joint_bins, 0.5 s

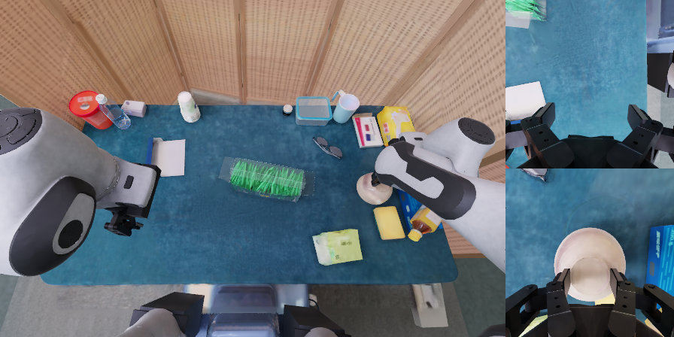R joints -17 13 -1 -128 1 141 -69, 520 -420 124, 0 0 -100, 10 -100 0, 46. L joints -1 -39 1 -153 0 112 46, 333 249 301, -1 0 -100, -100 2 1, 85. Camera 242 -10 829, 37 3 -93, 10 -99 1

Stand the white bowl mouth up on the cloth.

128 128 128 128 128 128 128 19 128 128 128 128 128 128 128 255
